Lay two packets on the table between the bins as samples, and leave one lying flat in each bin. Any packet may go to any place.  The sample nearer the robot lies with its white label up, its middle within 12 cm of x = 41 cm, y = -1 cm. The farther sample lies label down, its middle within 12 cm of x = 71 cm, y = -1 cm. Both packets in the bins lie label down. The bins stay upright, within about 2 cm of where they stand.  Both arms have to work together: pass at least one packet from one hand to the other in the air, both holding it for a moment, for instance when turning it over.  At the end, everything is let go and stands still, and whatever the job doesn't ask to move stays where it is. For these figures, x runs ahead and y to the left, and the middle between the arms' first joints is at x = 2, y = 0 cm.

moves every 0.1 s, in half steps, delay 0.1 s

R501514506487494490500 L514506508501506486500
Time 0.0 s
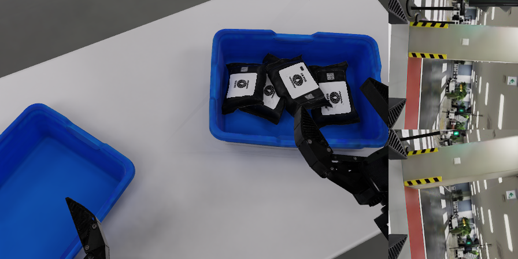C564 R543629333455495589588512545104e611623200 L448631292458497591591496542105e502626154

R503526510476488482500 L528510513500510470500
R508520513474486481500e578492553 L534508515499512464500e472500491
R506520515473488480500e584494572 L535508516501512466500e457502488
R504518515472488477500 L538508519499514467500
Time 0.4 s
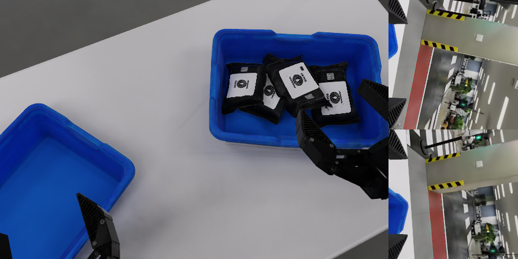C564 R544636334449517584586512550104e619622206 L453634295465505593591477536105e500626153

R504516518473490480500 L537508520501514466500
R507516520473494480500e514516585 L534506518501514466500e466504502
R508516523473496480500e498520596 L530508517501512466500e453506500
R508512523473500480495 L534508518499514467500
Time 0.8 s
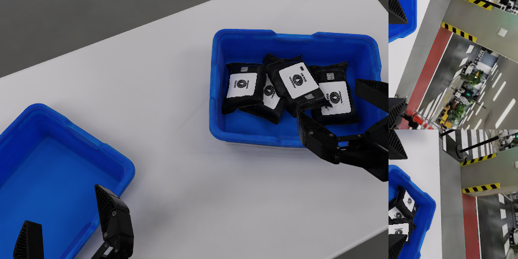C564 R545644336448545573584511553104e623624222 L461637298477513596584453527105e495627154

R508512526473504483495 L536510519499514464500
R503508527474508485494 L530506517501512466495e466506509
R504512528472514484500 L530506517501512466495e454504508
R498508526474518485495e432504602 L532514517499514467495
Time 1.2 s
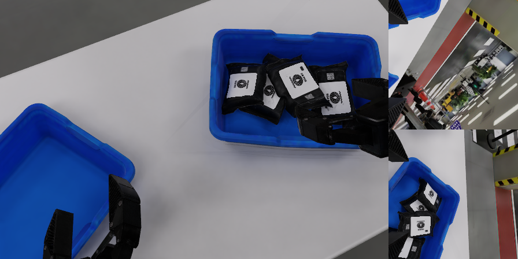C564 R547649338458565563587510548100e613630238 L468638301489517598573434520104e490628155

R503512527475520487500 L534514518501514466500
R511524518470526483493e478484581 L530512517501512466500e464504515
R508526516468530483495e497478578 L530512517499512464500e454502515
R508526513469534482493e570450590 L532516517498514466500
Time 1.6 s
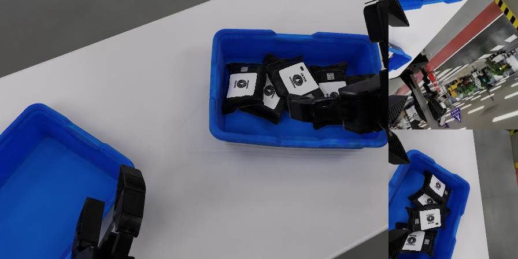C564 R547652342473579555594509533093e605629255 L476640305505518598552416513099e484629158

R507528508472534481495e623412606 L534514518498514466500
R512540507477520481500e590424587 L524510515499510474500
R516548509484506485500e537450557 L512506511502504484500e473500510
R510540513489502492500 L508504506501504488500e468496503
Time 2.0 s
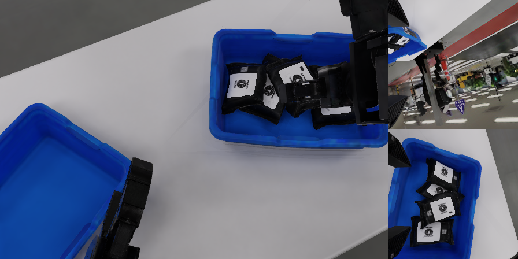C564 R548658344490590543599504514088e618618271 L481643308516516597534406510099e480630162

R505526514491502496500 L513506502499506492500
R500520510492502497500e509474529 L509502504500504493500
R501516508495502496500e516468529 L508504503499502494500
R507514508496500495500 L508504503499502494500
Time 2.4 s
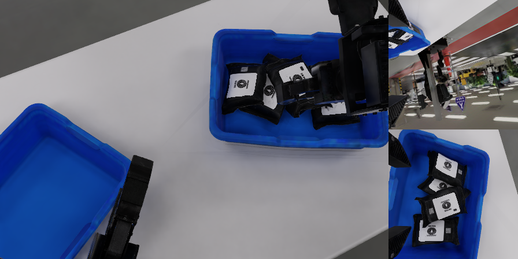C564 R549663346494592538599502512088e619614276 L483643309519515597529405509099e476630163

R501514506494500498500 L508502503e482496501
R502512507 L508500503501502496500e477496501
R501512506496500499500e510476520 L509502502499502494500
R500510503e513472522 L504502501
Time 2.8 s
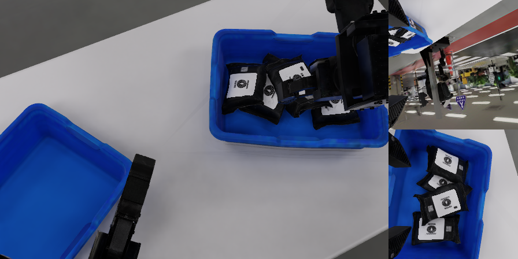C564 R550666347495594535599501512088e619611279 L484644310521514597525404509099e474630163

R505502506
hold
hold
hold
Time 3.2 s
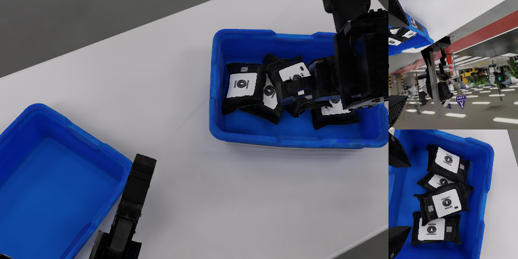C564 R550667348495594534599500512088e621608281 L484644310521514597524403509099e473630164

R507510510500492500500 L511502506501506488500
R513520520500482500500 L523502509501510478500
R521526526500480497500 L525504513499508474500
R518526526500480497500 L526502515499508474500
R514528525501480498500 L526502512501510476500e486502522
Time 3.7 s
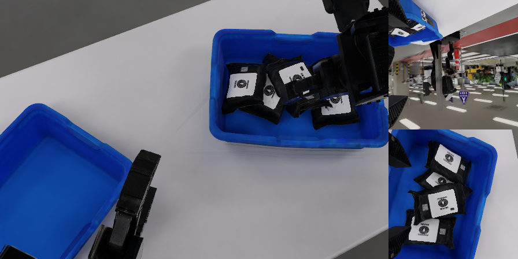C564 R552671351491594533597501524088e621606283 L488644311529511595510401508099e473631167

R514528525501482498500 L523502512501510476500e482502524
R512534521500486497500 L520506510500508480500
R506536519500490497500 L517502508501506486500
R502534514500492500500 L514500505498504489500
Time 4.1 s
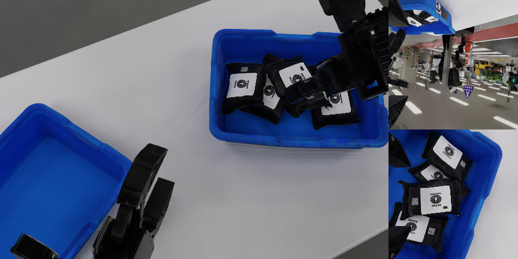C564 R554677356488594532594500535088e620603286 L493645314535505593494400508099e471631171

R500526510 L511500506500504490500
R502520507498496499500 L509500504500504493500e487498508
R498516506 L508502503499502494500e485498506
R500514507500496500500 L506500502501502496500
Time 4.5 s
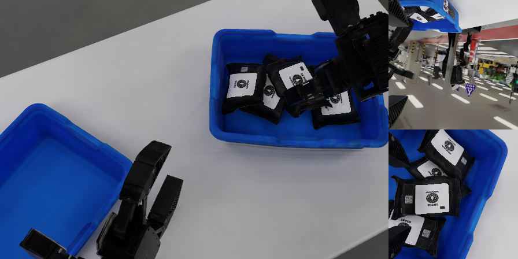C564 R554682358487594532592500538088e619603287 L495645315538503592488401508099e470632173

R501514506 L506502502
R502514504500496500500 L503502502501502496500
R501514506 L506500502499502494500
R499510504 L504500501
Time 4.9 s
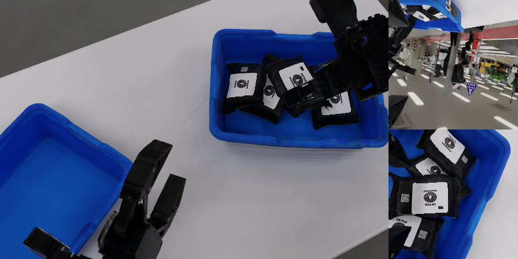C564 R554685360485594531591500541088e618603288 L495645315539502592484402508099e469631174

R499504502 L504498501
hold
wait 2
R493528510501498498500
R487556518
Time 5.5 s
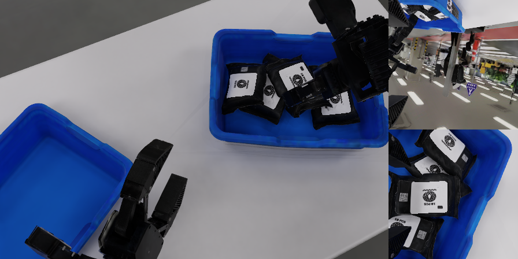C564 R554687361486594532591500541088e617603288 L496645315539502592484402509099e469632174

R490548507
R497518500498500499460
R500502503500500500460
R499500502500500500460
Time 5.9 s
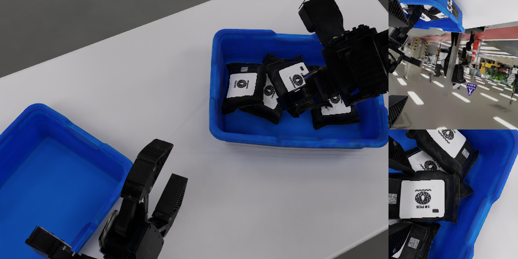C564 R553694362486594531591500542081e613604289 L496645315539502592484402509099e469632174

R501502498500500500460
R501502498500500500460
R501502498500500500460
R496458482496500505490
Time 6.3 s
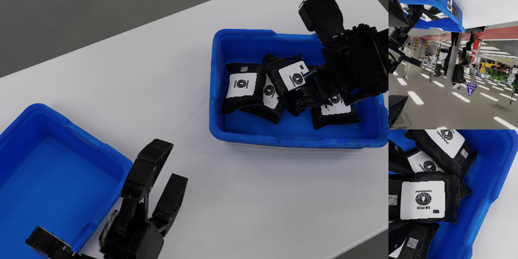C564 R553694363486594531591500542073e613604289 L496645315539502592484402509099e469632174

R492416464492500511490
R474410468486498522490
R460430470481498528490
R452444467479500532490
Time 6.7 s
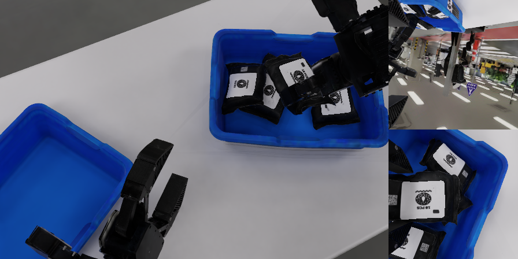C564 R548680355475594522590514542073e618602289 L496645315539502592484402509099e469632174

R455448469479500532490
R458460466480500530490
R456466465479500529490
R457472461477500531490
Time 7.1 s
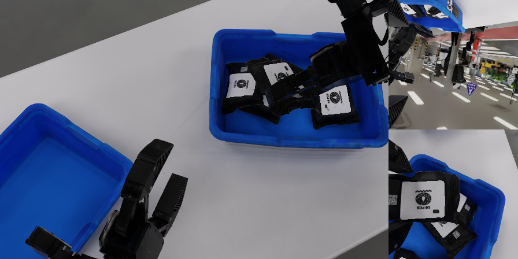C564 R538671347453588508583540538073e619601289 L496645315539502592484402509099e469632174

R455476459477500531490
R458484456477500531490
R456488455477500531490
R457484453477500531490
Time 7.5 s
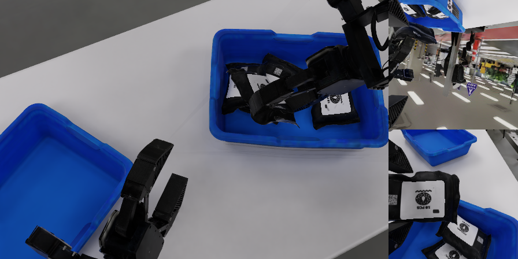C564 R528666339435576494571564530073e618603288 L496645315539502592484402509099e469632174

R455478454476500532490
R455468454476500532490
R456462452477500531490
R456456452477500531490
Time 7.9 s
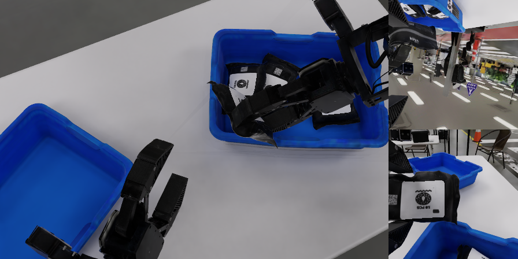C564 R520661330421559484556580520073e617606286 L496645315539502592484402509099e469632174

R456456452476500532490
R455456454476498532490e494512491
R456456452477498531490e493512492
R457460453479500529490
